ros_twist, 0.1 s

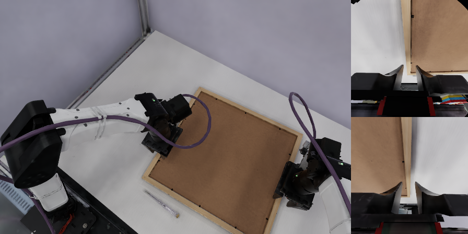R 395 -223 46, 8 0 -100, 6 -100 1, 40. L 300 169 49, 10 -3 -99, 7 -100 4, 40. Camera 137 -6 756, 37 26 -89, 57 -82 0

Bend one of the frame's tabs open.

right_twist: {linear: {x: 0.000, y: 0.002, z: 0.003}, angular: {x: 0.00, y: 0.00, z: 0.00}}
right_gripper: {position: 0.040}
left_twist: {linear: {x: 0.000, y: 0.000, z: 0.000}, angular: {x: 0.00, y: 0.00, z: 0.00}}
left_gripper: {position: 0.040}
